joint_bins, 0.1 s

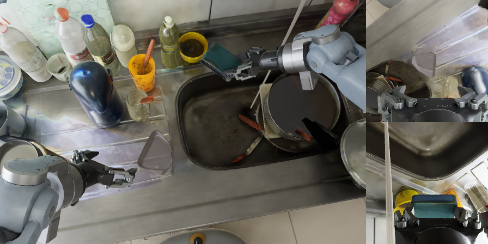R joints -118 -44 70 81 -73 22 36, 625 -145 296, 35 68 -64, -73 63 27, 73. L joints 49 58 -31 -126 42 -41 -17, 369 180 394, 35 -34 -87, 52 84 -12, 103. Camera 195 53 1112, 32 -5 -95, -16 -99 0

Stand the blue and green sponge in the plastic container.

130 131 130 136 136 131 121 80 128 128 128 128 128 128 128 254
